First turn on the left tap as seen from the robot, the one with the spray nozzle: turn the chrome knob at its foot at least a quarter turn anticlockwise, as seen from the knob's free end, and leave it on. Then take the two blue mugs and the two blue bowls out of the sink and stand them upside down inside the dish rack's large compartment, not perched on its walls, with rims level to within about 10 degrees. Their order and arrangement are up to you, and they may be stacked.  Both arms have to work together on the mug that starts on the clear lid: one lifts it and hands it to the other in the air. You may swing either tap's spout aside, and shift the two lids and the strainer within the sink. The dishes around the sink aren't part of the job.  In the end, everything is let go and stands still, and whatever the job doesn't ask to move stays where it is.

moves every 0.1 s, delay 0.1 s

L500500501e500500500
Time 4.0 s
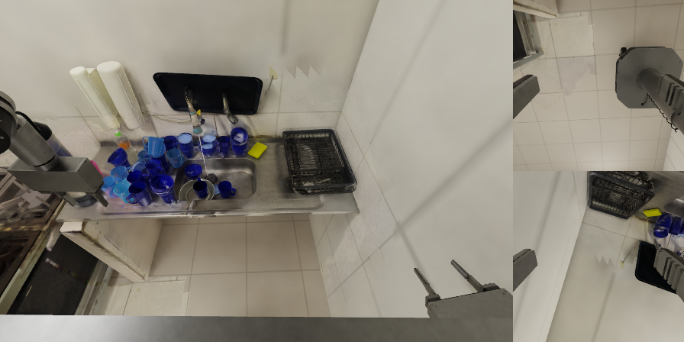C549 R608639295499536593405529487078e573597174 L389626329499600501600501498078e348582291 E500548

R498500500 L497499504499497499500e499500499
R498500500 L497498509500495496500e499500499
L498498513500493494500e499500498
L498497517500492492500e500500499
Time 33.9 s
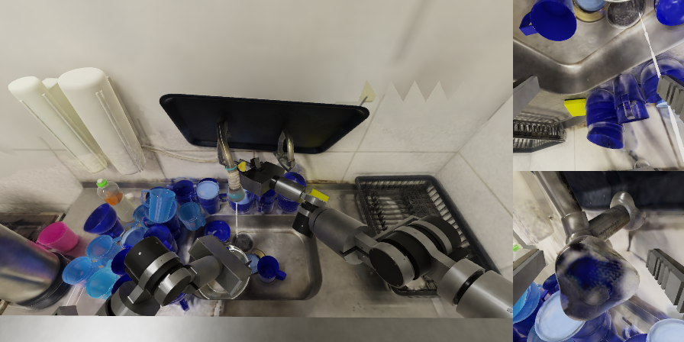C549 R481639386418510557556537574067e564602291 L489665319530581551423488563078e418631248 E500548

R501502500e501489507
R502496499
R505500497
R510505493
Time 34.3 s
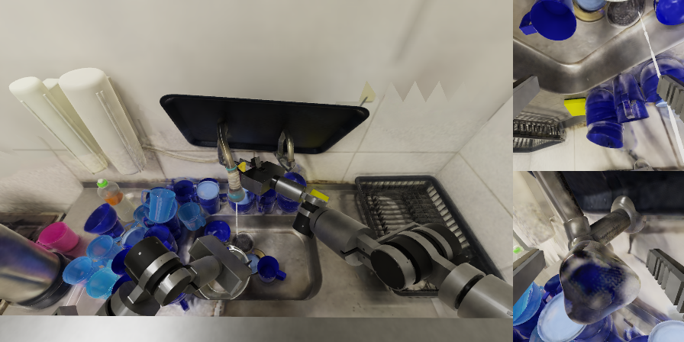C549 R482639385418509557556538574067e566605290 L489665319530581551423488563078e418632248 E500548

R513502494
R515505494
R516504495
R516503495498501500500
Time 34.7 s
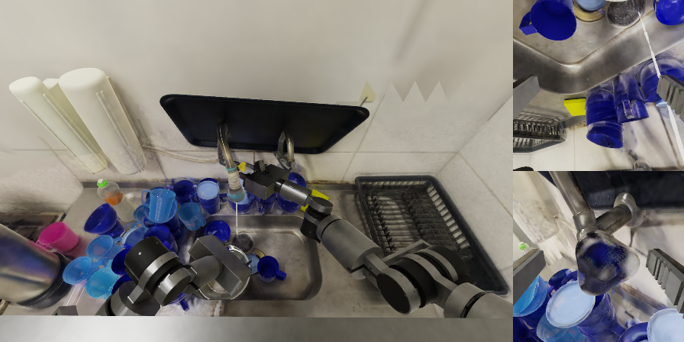C549 R485638381418509556555538574067e570615283 L489665319530581551423488563078e418632248 E500548

R517503496496502501500
R518504498496502501500
R519505498496502501500
R519503498496502501500
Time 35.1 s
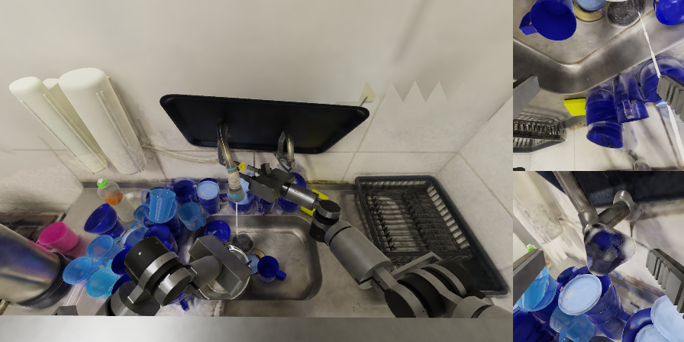C549 R489637378418509556554545571067e575621278 L489665319530581551423488563078e418632248 E500548

R519503499496503501500
R520504500496503501500
R520504499496502501500
R521503499496503501500
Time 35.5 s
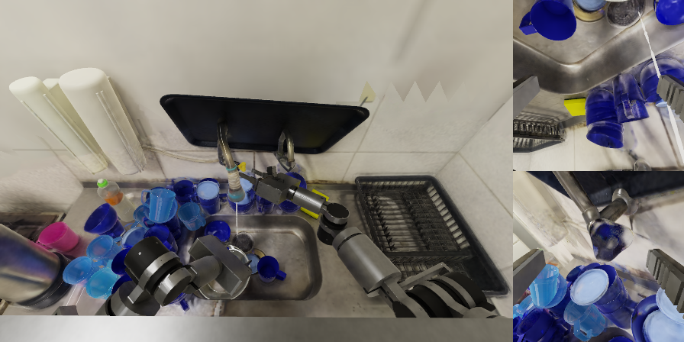C549 R493637374417509556551554567067e580625273 L489665319530581551423488563078e418632248 E500548

R521503500497503501500e517509494
R520503500497503501500e518508495
R520501502496503501500
R516502505498503499500
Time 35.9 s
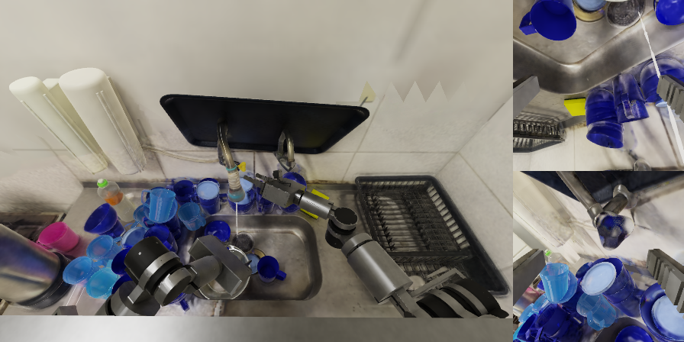C549 R497636369417509555548561563067e585629270 L489665319530581551423488563078e418632248 E500548

R516502505499503499500
R516500503498503500500
R516501504499503499500
R516501506499503499500
